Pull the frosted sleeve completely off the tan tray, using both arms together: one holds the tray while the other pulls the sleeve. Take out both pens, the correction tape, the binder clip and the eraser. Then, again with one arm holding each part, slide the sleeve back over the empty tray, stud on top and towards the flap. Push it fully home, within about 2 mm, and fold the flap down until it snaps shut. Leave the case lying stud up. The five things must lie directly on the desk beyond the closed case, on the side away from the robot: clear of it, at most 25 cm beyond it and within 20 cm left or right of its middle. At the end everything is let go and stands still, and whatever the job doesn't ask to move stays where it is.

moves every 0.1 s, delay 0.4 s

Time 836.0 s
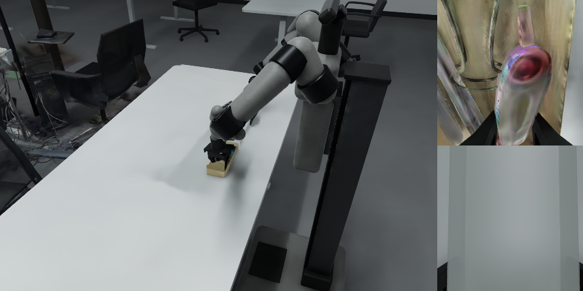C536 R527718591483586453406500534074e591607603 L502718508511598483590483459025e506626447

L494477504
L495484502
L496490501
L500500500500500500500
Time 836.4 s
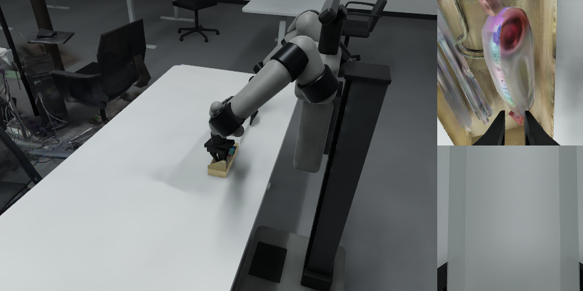C536 R527718591483586453406500534074e591607603 L503713509511598483589483459013e505623447

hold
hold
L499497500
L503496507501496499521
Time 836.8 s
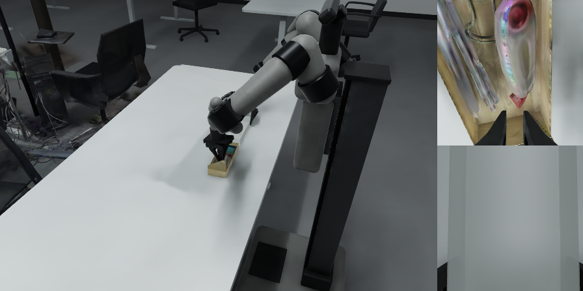C536 R527718591483586453406500534074e591607603 L502710510511598484589483458012e505621448

L506496512502493498521
L506498511502494498512
L509503508501495498500
L508503508501494498500
L507502509502495498500
L506502506501496498500
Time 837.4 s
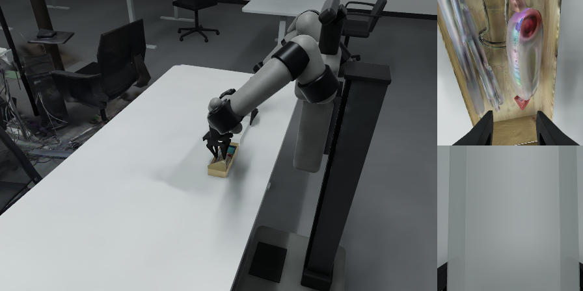C536 R527718591483586453406500534074e591607603 L502708513512598486591484463032e505622449

L505504502500497499500
L504505501
L502506499
L501507499
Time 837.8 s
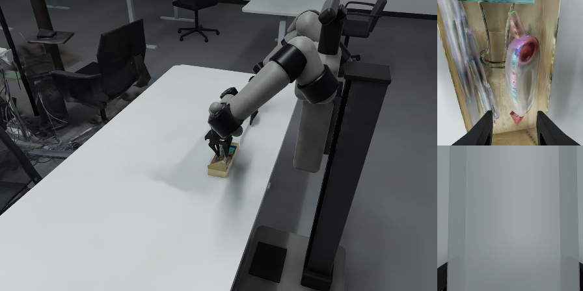C536 R527718591483586453406500534074e591607603 L504709516514598488593483468032e505626450

L501506500
L502504500e499498501
L501502500e499496501
hold
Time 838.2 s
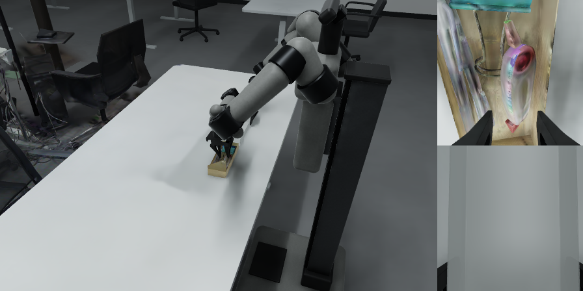C536 R527718591483586453406500534074e591607603 L505710517515598489594483469032e505628451

L497498501
L497498500
L498499500
L498499499
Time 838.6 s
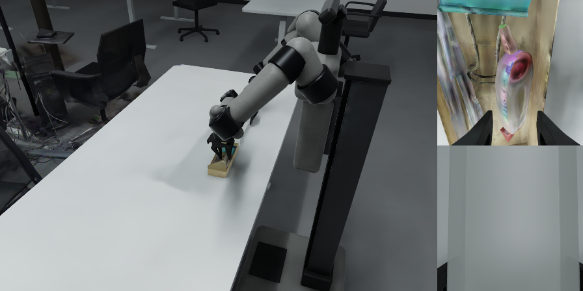C536 R527718591483586453406500534074e591607603 L506712517516598489594481471032e505629451

hold
hold
hold
hold
hold
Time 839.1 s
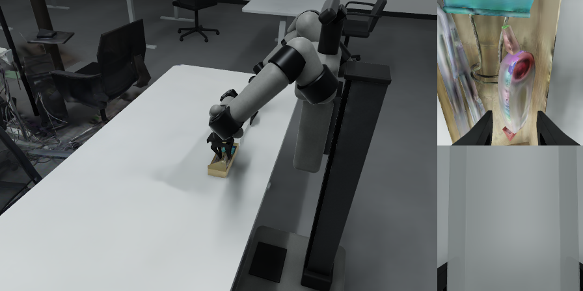C536 R527718591483586453406500534074e591607603 L506712517516598489594482470032e505628451

L501502500
L503504500501499499500
L504505500
L505505500
L505506500
L506508500
L505509499
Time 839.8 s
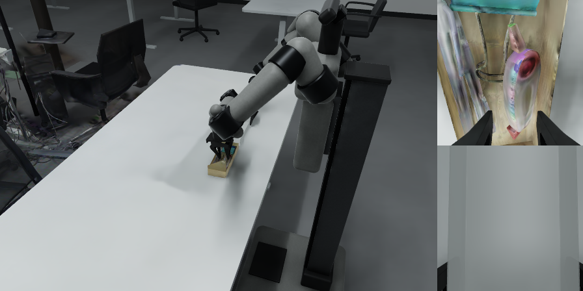C536 R527718591483586453406500534074e591607603 L505712517514598489594483470032e505628451

L505508500
L505508500
L505509500e500502503
L505509500e500502503
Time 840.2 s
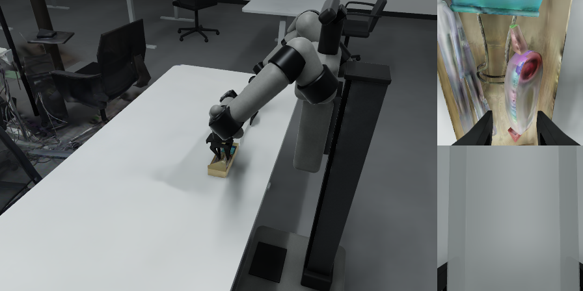C536 R527718591483586453406500534074e591607603 L505713517514598489594483470032e505629451

L505506501
L503504503
L502506502
L502507501
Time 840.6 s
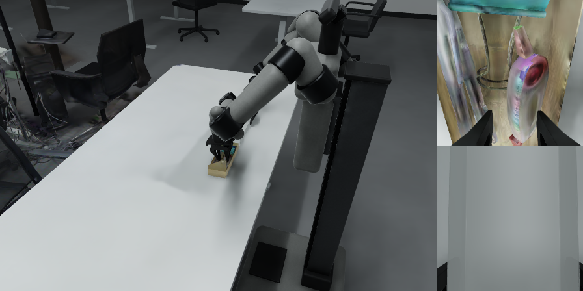C536 R527718591483586453406500534074e591607603 L505715516515598490594483471032e506629451

L501506501
L500500500
hold
hold
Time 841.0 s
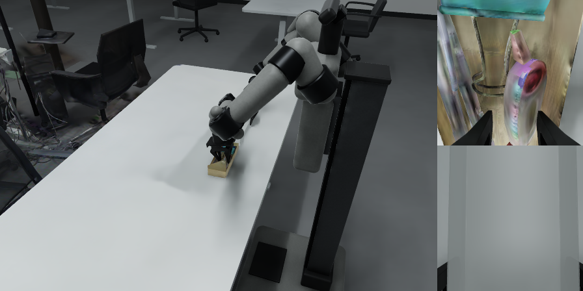C536 R527718591483586453406500534074e591607603 L505716517515598490594482471032e506629452

L503502501
L504496498497501499500
L505491494494501499500
L500492490495501499500
L497495491
L499499490
L501500489
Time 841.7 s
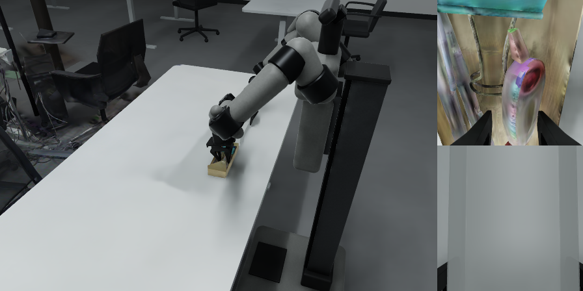C536 R527718591483586453406500534074e591607603 L506716516515598487594482470033e505629452

L502499494
L501501496
L502503496
L502504496
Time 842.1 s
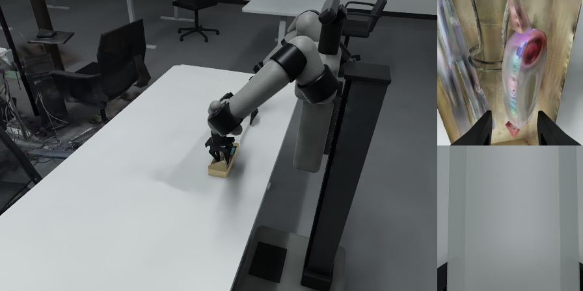C536 R527718591483586453406500534074e591607603 L504715512515598484594481471033e505626452

L503505496e500497500
L504505497e500497500
L501502498
hold
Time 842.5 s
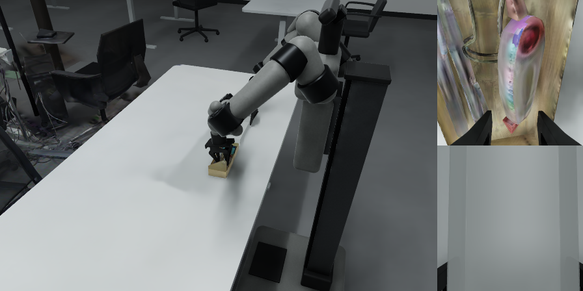C536 R527718591483586453406500534074e591607603 L504715511515597484594480471033e505625450

hold
hold
hold
L499500499501500501492
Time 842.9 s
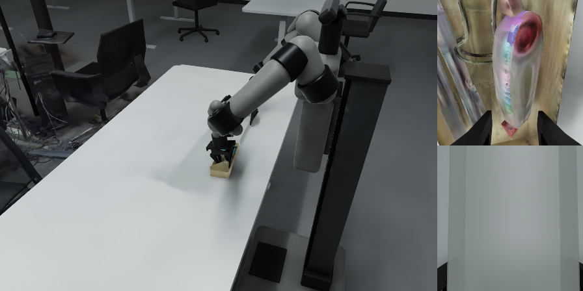C536 R527718591483586453406500534074e591607603 L506716509517597484593479471033e505625450

L500501498501499502492
L502501497
L504502496500499501500
L503504496
L504507497
L506509498
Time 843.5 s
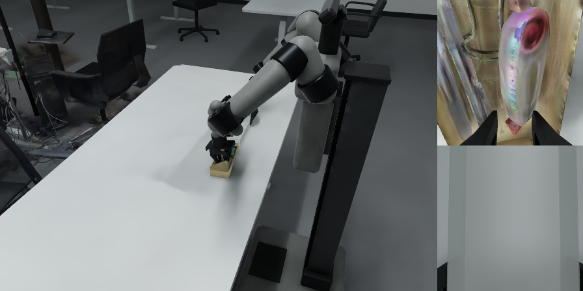C536 R527718591483586453406500534074e591607603 L505716509515598485594481470025e505624450

L506508500
L500500500500500500500
L500500500
hold
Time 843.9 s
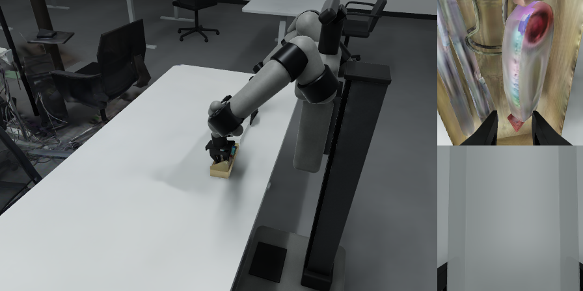C536 R527718591483586453406500534074e591607603 L504716509513598485594483470025e505624449

L502502500
L503499500500499498500
L504495500499497496500
L506496501499497496500
L507498500
L507499500
L506501500
L507504501
L507504500
